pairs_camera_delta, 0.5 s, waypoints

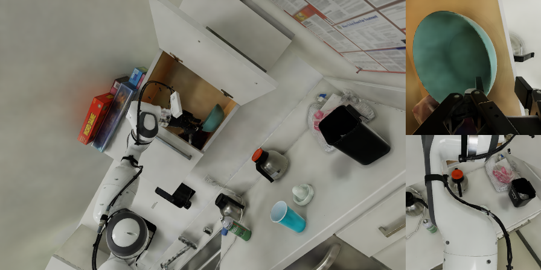R -17 -52 983, 86 15 49, 20 78 -59, 45. Camera 632, -82 -56 -9

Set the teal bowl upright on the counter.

position x=+36 y=+8 z=+19 rotation rx=-0.2 ry=+0.2 rz=+0.3 grip=-9
